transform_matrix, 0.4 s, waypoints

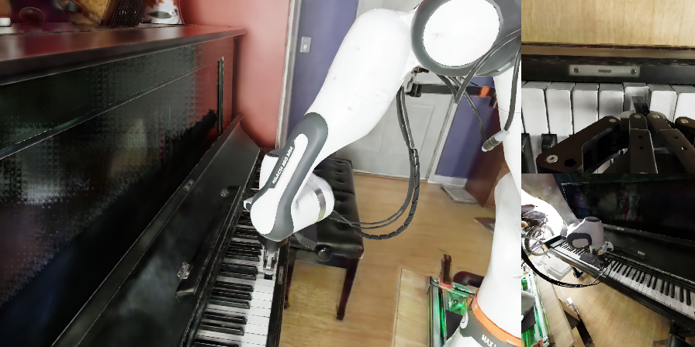R 461 -65 4, 0 0 -100, -31 95 0, 0. Camera 238 555 611, 36 -83 -43, -90 -43 8
matrix: -0.950 -0.312 0.001 0.461 -0.312 0.950 0.000 -0.065 -0.001 -0.001 -1.000 0.004; gripper: 0.000

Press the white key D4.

matrix: -0.954 -0.298 0.000 0.457 -0.298 0.954 -0.002 -0.065 0.001 -0.002 -1.000 0.037
